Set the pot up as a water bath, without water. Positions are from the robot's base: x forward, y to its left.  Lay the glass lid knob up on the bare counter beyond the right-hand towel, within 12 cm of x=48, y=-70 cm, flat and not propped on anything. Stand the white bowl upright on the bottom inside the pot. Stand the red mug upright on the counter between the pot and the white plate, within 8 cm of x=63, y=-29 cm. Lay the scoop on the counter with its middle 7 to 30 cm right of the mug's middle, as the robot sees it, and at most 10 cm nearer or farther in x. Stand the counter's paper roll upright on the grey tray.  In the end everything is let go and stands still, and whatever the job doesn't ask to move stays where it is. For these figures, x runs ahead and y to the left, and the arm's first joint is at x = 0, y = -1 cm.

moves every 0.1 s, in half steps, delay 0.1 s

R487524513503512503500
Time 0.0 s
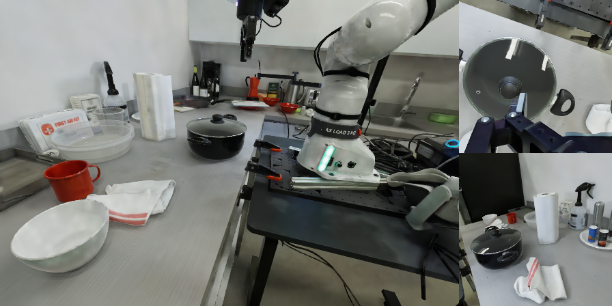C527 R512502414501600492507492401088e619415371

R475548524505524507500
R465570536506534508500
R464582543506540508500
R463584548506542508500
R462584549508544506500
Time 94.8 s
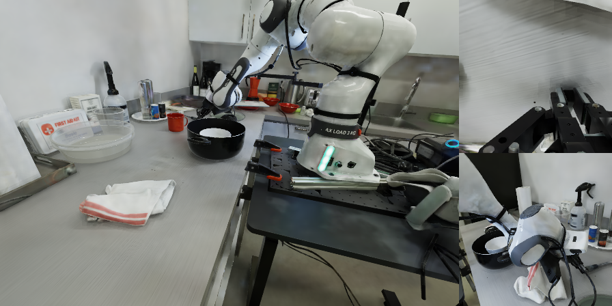C527 R457586532454583532443500418015e551468453

R487504494
R488504495
R491504495
R495504496
R497504497
hold
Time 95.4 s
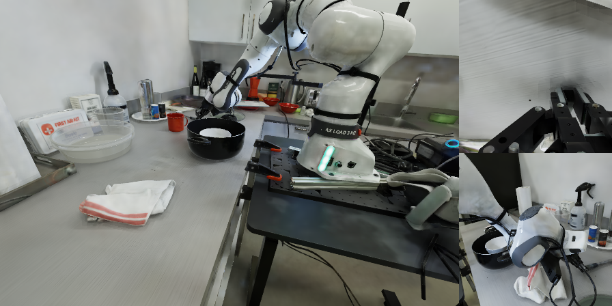C527 R456586531453582533444500417015e550469453

hold
R501504498
R501504498
R503504497498500499525
R503502497498500499525
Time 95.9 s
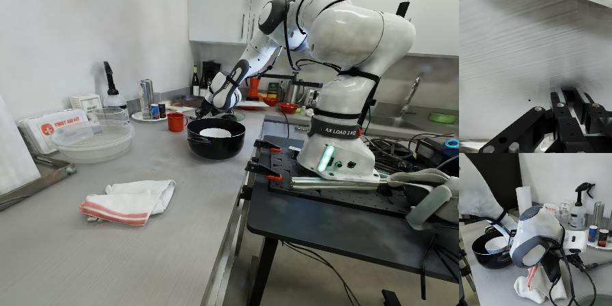C527 R455586531453582533443500418015e550469453

R503502497498500499524
R506502499498500499515
R514452499498500499505
R522404495
R528356492
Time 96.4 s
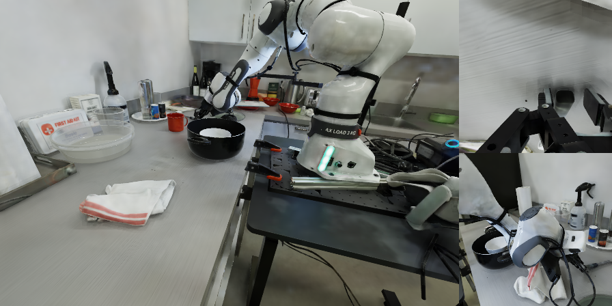C527 R455585531452581532444500417040e550468453

R535322482
R536356475497500495500
R535404470496498492500
R531452466496498492500
R522480467495498493500
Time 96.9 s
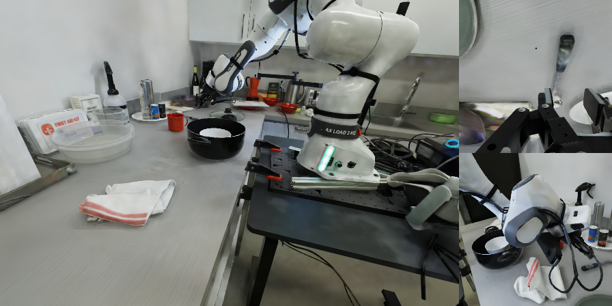C527 R456564533451580534443500418040e556454451

R517486473497498495500
R517482483
R515478489
R512480492
R508488494
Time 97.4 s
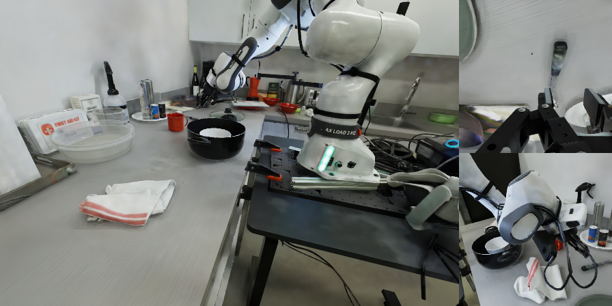C527 R458563530452582533443500418040e557451449

R501496496
R498502499
R496506502
R495506503
R496504505
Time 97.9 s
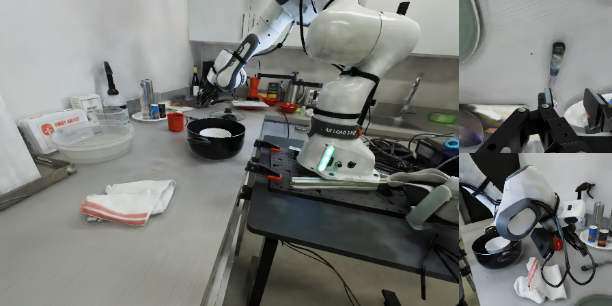C527 R459562528453582532444500417040e558448449

R496504505
R496504505
R496504505
R496504505
R496504505
R495502506
R495500506
R495500506
R495500503
R496500502
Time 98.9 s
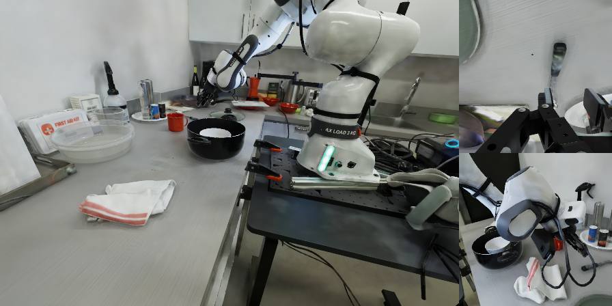C527 R459562529453582532443500418040e558449449

R496498499
hold
hold
hold
hold
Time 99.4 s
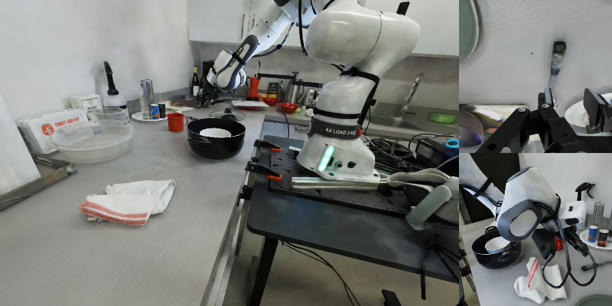C527 R459562529453582532443500418040e558449449

hold
hold
hold
hold
hold
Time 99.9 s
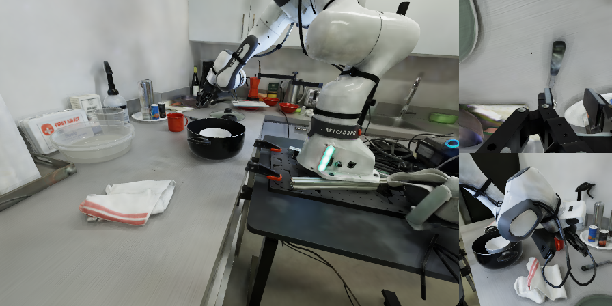C527 R459562529453582532443500418040e558449449

hold
hold
hold
hold
hold
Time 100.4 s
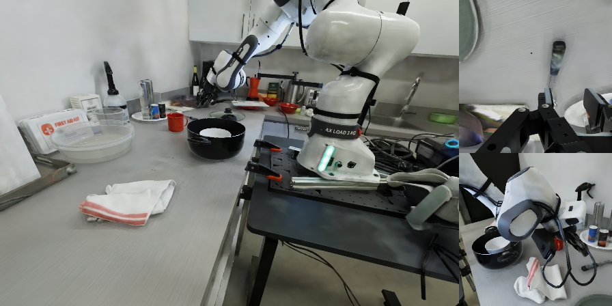C527 R459562529453582532444500417040e558449449

done
